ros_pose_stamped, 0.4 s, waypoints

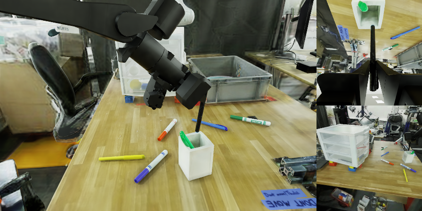R 584 -93 211, 64 -31 -70, 42 91 -1, 10. Camera 249 -357 401, 56 70 -45, 77 -64 -5
pose: {position: {x: 0.5843, y: -0.0927, z: 0.2106}, orientation: {x: 0.194, y: 0.901, z: -0.089, w: 0.377}}
gripper: {position: 0.0102}

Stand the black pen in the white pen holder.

pose: {position: {x: 0.5867, y: -0.0941, z: 0.1744}, orientation: {x: 0.195, y: 0.907, z: -0.083, w: 0.364}}
gripper: {position: 0.0000}
